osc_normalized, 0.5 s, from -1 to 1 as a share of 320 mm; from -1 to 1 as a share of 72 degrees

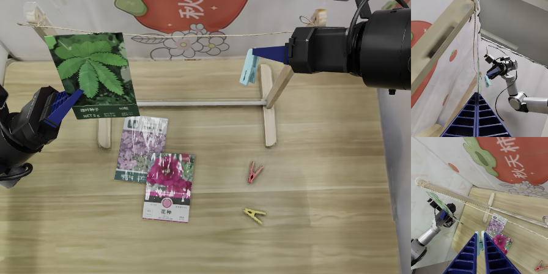R 449 -168 444, 41 71 -58, 30 -70 -65, 12. L 444 130 346, 30 -77 56, -87 2 50, 2. Camera 215 -70 954, 21 -2 -98, -7 -100 0

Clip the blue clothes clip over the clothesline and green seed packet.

[0.105, 0.356, 0.199, 0.070, -0.216, 0.185, 1.00, 0.003, 0.002, -0.009, 0.000, 0.000, 0.000, 1.00]
